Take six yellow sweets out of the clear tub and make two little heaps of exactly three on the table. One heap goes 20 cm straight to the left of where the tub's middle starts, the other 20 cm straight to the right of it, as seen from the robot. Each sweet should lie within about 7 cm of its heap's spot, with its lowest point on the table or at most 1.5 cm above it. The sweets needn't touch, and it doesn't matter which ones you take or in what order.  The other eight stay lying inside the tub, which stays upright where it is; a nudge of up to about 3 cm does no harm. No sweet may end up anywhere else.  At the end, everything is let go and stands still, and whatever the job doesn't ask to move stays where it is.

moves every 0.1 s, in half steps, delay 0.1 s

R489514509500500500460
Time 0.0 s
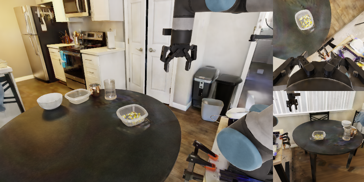C524 R543544397499600502598500522085

R477528518499502502460
R452560537499502502460
R435580549498502503464
R419600558498502503479
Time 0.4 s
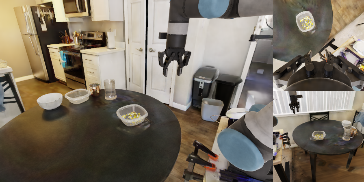C524 R536552403498600503598502521042

R418604559496502502490
R415608560496502502500
R417608561496502502500
R417606561498502503500
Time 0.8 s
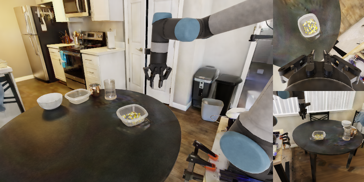C524 R521571415496600501598504519031

R417606561498502503500
R414604562497502505500
R414604562495504504500
R416602558
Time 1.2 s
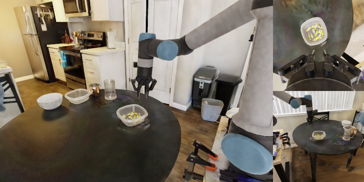C524 R505589427493600500598507518031

R420600556499502502500
R440576543499502502500
R456554530
R480526510
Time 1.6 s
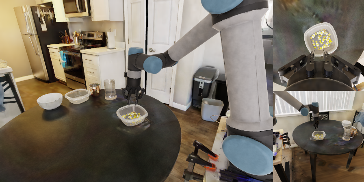C524 R493604436492600499598508516031

R492514501
R501504496
R500502497
R500502497
R500502497
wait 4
R497516508500500497494
R494528515500500493494
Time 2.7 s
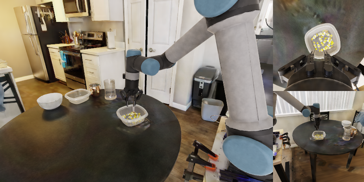C524 R492606436492600499598508516031

R487560535501500488495
R484578550502500487500
R486594544501500491500
R491590530
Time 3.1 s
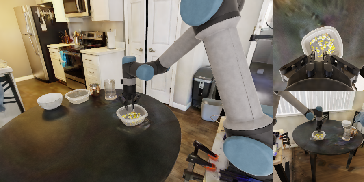C524 R490619443500600499599500516025

R496566512
R499540509
R501518506
R502516504
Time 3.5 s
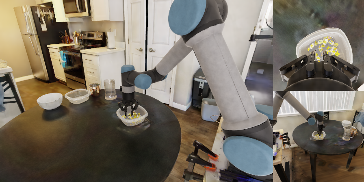C524 R489628444500600499599500516025

R502514504
R502516504
R496510502
R489506502
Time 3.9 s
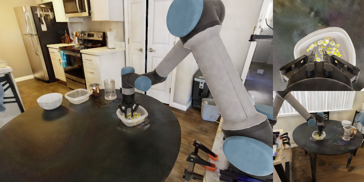C524 R489631445500600499599501516025

R484502498
R483502500
R490478497
R496454499
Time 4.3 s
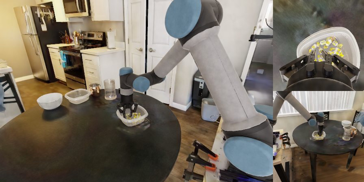C524 R486630444500600499599500516025

R502438487501500498506
R504438478503500500506
R503458482503500500505
R499478494
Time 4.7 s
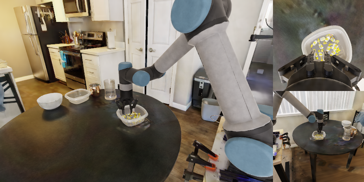C524 R487621441500600500599500516031

R499494502
R499496502
R500496503
R500496503
R500496503
R500496503
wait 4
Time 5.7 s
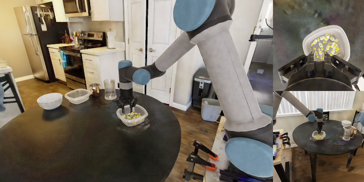C524 R487620441500600500599500516031

R505510511500496500494
R509522519500492500494
R511542523500492500495
R509556519
R506550509
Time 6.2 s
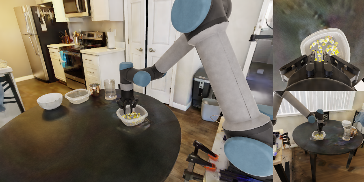C524 R488625444500600501598500520025

R505538503
R504526498
R504528498
R504520498
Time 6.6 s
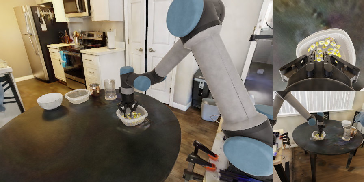C524 R488630445500600501598500520025

R504514498
R504510498498498499495
R504510498498498499495
R503506500498500499491
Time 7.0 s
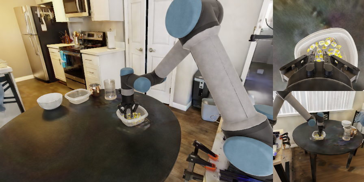C524 R488632445500600500598500521020

R501504498500500500495
R500502500500500500491
R500502500500500500495
R500498500500500500485
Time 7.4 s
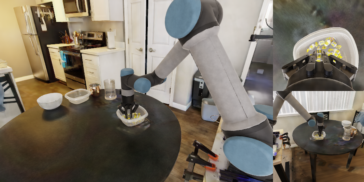C524 R488632444500600500598500521012

R500498500500500500488
R500498500500500500488
R500498500500500500488
hold
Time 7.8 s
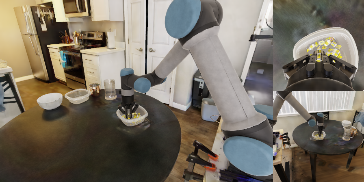C524 R488632444500600500598500521012

hold
R500486500
R500472500
R500438500
R499414502
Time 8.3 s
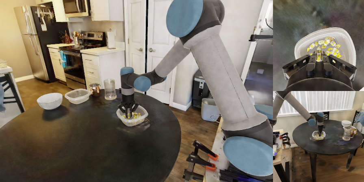C524 R489628444501600500598499521013

R493398475
R490402449
R488432437
R490462446
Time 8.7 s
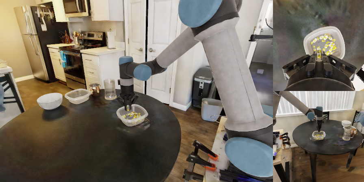C524 R488611437500600500598500520013

R493488468
R496494485
R500498497
hold
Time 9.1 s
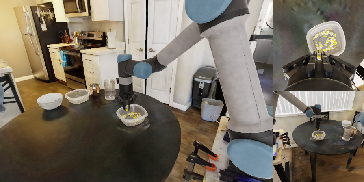C524 R487610434500600500598500521013

hold
R498498499
R498498499
R490498480
R480500463
R457502423
R441502394
R428504370
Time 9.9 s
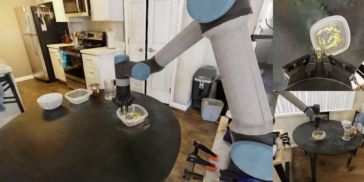C524 R480610422500600500598500521013

R427504369
R435540382
R443574398
R467604440
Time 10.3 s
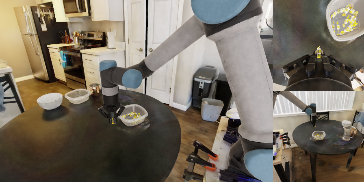C524 R468616400500600500598500521013

R485606472
R500580497
R501552498
R501522498
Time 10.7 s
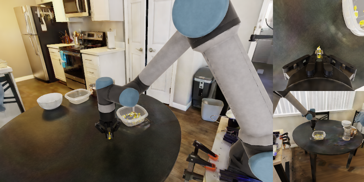C524 R466630397500600500598500521013

R501516498
R501508498498500499514
R501506498498500499510
R501504498500500500510
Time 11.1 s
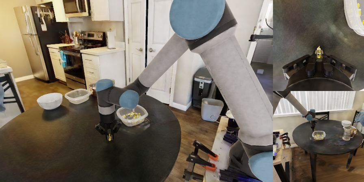C524 R467631396500600500598500521021

R500504500
hold
hold
hold
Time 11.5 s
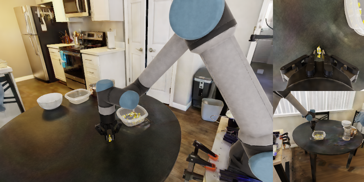C524 R467632397500600500598500521023

hold
R500484500
R500466500
R504424508500504500500
R507396515500510500500
R528392550500516500500
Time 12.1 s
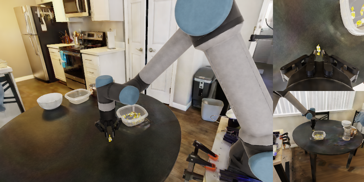C524 R468621397501600500598499519023

R547410578500520503500
R568448608500526503509
R574474612502528501509
R578494618500528500507
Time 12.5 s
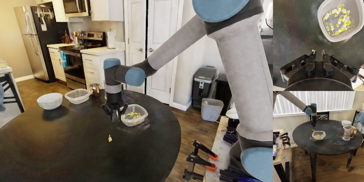C524 R478611414500600500600500504032

R578496618500528500500
R574496612500528500500
R571496607500526500500
R555496581502522501500
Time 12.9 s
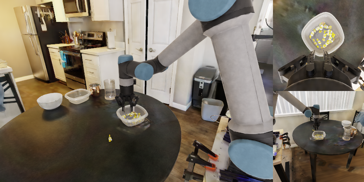C524 R491611434501600499599499487031

R540498558502518501500
R519498526500512500500
R508498513
R502498504
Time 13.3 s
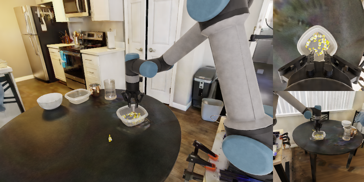C524 R496610441500600499598499479031

R502498504
R502498504
R502498504
hold
hold
